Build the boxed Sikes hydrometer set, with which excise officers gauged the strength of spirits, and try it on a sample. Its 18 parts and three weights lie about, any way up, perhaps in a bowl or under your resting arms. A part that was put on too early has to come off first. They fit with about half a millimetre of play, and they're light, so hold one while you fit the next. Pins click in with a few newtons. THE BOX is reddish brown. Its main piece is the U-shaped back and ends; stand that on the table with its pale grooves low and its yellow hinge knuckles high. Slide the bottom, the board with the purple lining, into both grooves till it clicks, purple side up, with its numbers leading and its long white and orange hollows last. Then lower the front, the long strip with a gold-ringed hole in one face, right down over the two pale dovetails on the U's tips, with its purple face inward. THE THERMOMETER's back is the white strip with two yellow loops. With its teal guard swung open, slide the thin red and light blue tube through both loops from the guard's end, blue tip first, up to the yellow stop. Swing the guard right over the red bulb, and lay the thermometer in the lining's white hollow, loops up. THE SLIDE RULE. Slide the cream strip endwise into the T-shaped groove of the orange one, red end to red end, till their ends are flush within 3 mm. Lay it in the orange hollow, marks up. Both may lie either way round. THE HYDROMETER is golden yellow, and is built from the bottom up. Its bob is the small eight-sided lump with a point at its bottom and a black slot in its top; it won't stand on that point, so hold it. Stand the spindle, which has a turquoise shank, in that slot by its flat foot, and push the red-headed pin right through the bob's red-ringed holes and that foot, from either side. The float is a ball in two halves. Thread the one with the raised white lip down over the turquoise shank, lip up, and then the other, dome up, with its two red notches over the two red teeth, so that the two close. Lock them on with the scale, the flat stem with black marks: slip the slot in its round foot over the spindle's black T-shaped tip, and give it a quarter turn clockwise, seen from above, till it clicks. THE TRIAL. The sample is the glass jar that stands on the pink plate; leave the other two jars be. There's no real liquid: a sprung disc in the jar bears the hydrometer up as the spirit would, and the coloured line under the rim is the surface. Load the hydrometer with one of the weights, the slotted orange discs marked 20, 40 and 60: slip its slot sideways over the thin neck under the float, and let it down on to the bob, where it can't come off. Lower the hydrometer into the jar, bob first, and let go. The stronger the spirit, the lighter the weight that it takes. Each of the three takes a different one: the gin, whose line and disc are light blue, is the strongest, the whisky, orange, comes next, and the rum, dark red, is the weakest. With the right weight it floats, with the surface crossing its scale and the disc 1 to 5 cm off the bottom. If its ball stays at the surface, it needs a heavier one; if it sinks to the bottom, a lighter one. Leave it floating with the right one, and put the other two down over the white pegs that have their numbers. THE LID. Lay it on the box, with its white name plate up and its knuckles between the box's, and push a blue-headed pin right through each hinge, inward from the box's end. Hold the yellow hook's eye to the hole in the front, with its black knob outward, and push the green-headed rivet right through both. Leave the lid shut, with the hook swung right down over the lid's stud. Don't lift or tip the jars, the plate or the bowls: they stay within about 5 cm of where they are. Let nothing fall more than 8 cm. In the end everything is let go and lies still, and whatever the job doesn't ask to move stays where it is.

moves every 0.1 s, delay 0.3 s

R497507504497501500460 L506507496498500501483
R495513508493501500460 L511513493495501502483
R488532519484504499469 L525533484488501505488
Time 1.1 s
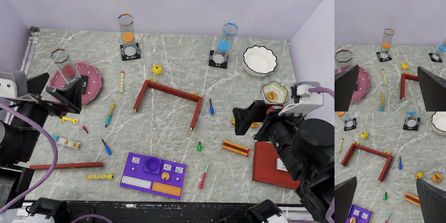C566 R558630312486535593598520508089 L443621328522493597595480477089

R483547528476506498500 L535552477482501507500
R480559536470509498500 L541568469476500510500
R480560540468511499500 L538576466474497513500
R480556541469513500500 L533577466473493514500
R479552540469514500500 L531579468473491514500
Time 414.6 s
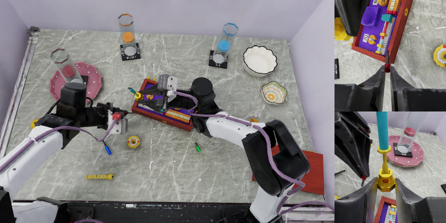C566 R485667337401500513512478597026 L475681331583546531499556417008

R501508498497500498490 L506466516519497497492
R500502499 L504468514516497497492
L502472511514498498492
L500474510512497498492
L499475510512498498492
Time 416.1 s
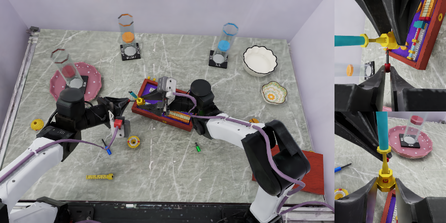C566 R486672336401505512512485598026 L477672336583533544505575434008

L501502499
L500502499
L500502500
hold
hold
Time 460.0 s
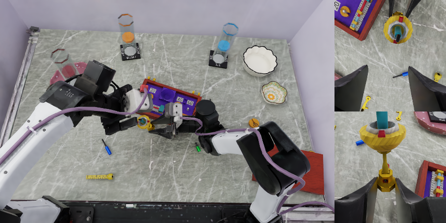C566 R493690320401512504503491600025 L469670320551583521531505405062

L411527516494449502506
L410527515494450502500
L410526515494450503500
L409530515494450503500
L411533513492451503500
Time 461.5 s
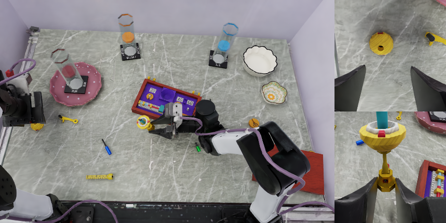C566 R493690320401513504503492600025 L394695327496595532599499515069

L489499508501497502500
L490499507501497502500
L493500505
L497500502
hold
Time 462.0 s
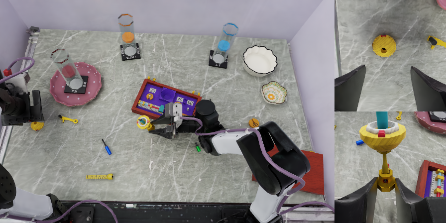C566 R493690320401513504503492600025 L392695329494594533599500517069

hold
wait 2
L500507501500500499494
L499514502501500499494
L498521503501499499495
L499525501
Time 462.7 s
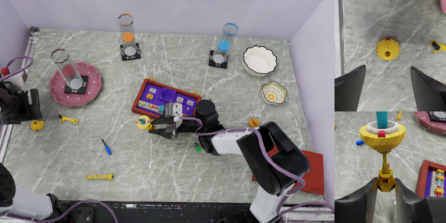C566 R493690320401513504503492600025 L391695330493594533598501518068

L502523498
L504522496
L504519497
L504518496
L505518495
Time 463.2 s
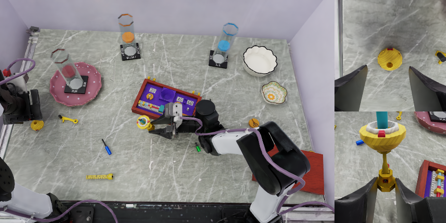C566 R493690320401513504503492600025 L390701332492593535598501519064

L507518495
L507517495
L507517495498501498500
L508516495498501498500
L508513494498501498500
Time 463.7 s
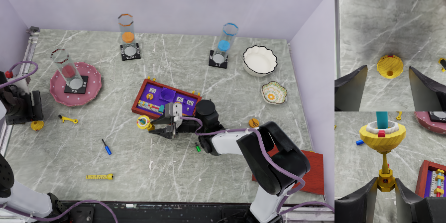C566 R493690320401513504503492600025 L389704333492593536598501520064

L508511493498501498500
L508509492498501498500
L508508492498502498500
L508508492497502498500
L508508492497502498500
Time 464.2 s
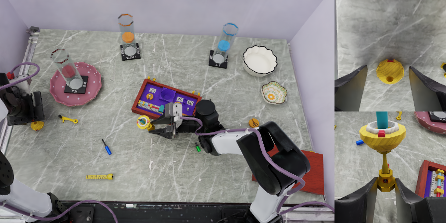C566 R493690320401513504503492600025 L389706334492593536598501520064

L508507493498501498500
L505505495
L503502497
hold
hold
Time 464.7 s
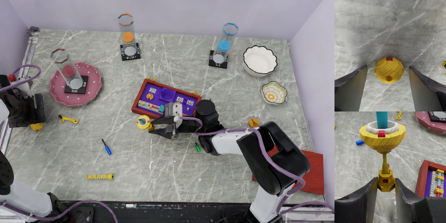C566 R493690320401512504503492600025 L390709331493594533598500520064

L501499501501501499465
L501499501500501500465
L501499501500501500474
L500499501500500500486
L500499500500500500486
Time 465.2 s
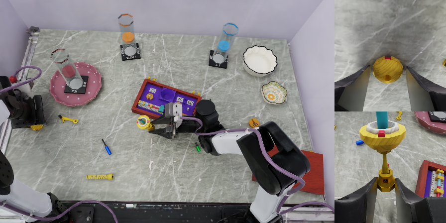C566 R493690320401512504503492600025 L391709331494594534598499520043

L500499500500500500486
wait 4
L498490500
L497481499
L502462499500502500490
L507443502502504501490
L531436501505517501490
L555440496507529500490
L581453489506542498490
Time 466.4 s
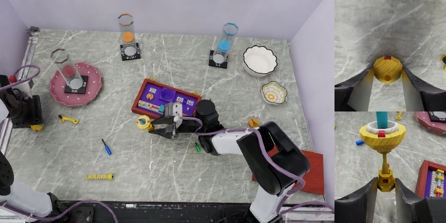C566 R493690320401512504503492600025 L391703331495595532598499520043

L592463485505548496490
L593471480503550496490
L591473480503550497490
L590472480504551497490
L589470482506551497490
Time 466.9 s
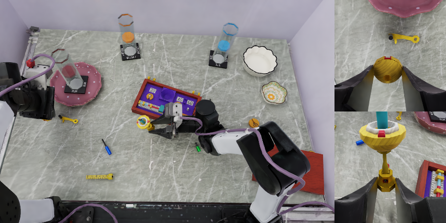C566 R493690320401512504503492600025 L417682330512589543597499476043

L588465485508550497490
L588460489510550496490
L588458489510550496490
L587460489509550496490
L582467488507547497490
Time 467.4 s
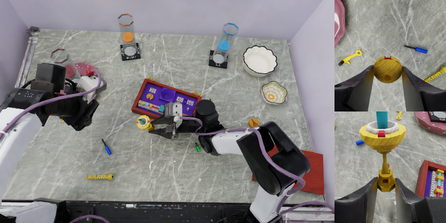C566 R493690320401512504503492600025 L452672323539586532563500423043

L577472487506545498490
L557487489504534498490
L540500493503524499490
L520510495501513499490
L511511498500508499490
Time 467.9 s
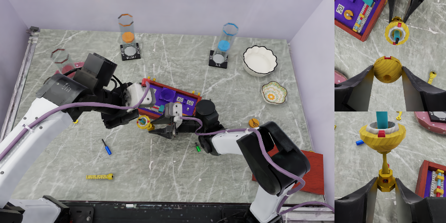C566 R493690320401512504503492600025 L484659319557581513511509401043

L507508500500505499490
L507506499500504499490
L507504500500504498490
L507504499500503498490
L507504499500503499490
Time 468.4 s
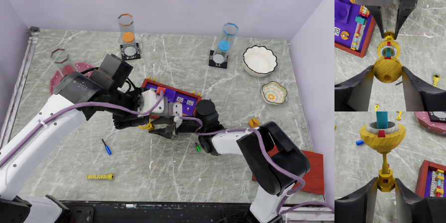C566 R493690320401512504503492600025 L487661318557582509503509400043

L506504499500503499490
L506503499500503499490
L504502500
L502502500
hold
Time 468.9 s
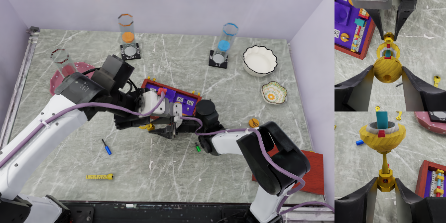C566 R493690320401512504503492600025 L488662318558581508501509400043

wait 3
L498501500500500499490
L497502501500499498490
L497502502500499497490
L497500503501499496490
L498498503502500496490
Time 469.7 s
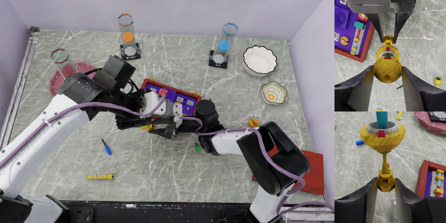C566 R493690320401512504503492600025 L489664318559581506499508400043

L498498504503499495490
L498499504503499496490
L499501502502499498490
L500502502
R499498500 L499504501
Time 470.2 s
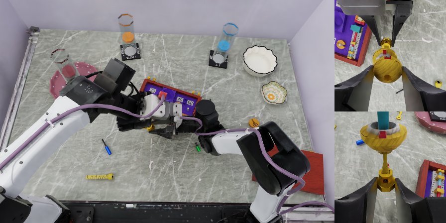C566 R493690320401513504503492600025 L490666317561579506498509400043

R499498500 L498504501
R499497500 L496503501
R499497500 L496503501
R499496500 L496503500
R499496500 L496503500
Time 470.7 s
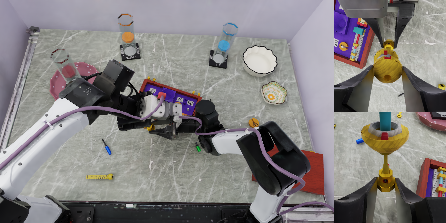C566 R494691320401514504503493600025 L490666318563578507498511401043

R499496500 L496503500
R499497500 L496503499
R499497500 L497503499
R499497500 L497501498
R499497500 L497499499499499500490
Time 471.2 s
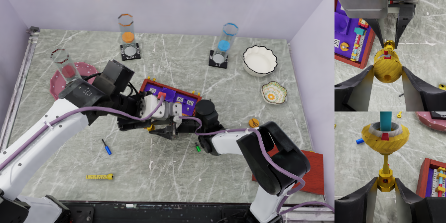C566 R494691320401514504503493600025 L490666318563577507498511401043

R499497500 L497497499
R499497500 L497496498500499500490
L497496498
L497495498500499499490
L497496498
R500502498 L497497498
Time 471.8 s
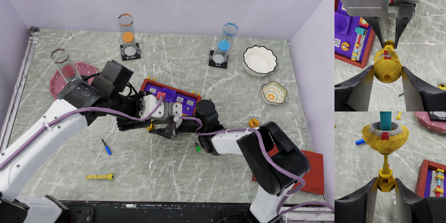C566 R493690321401512504503491600025 L490665318563577508498512401043

R500503498 L498498499
R501503499 L498499499
R501503499 L498499499
R501503499 L498499499
R501503499 L498498499
R501503499 L499499499
R501503499 L499498499
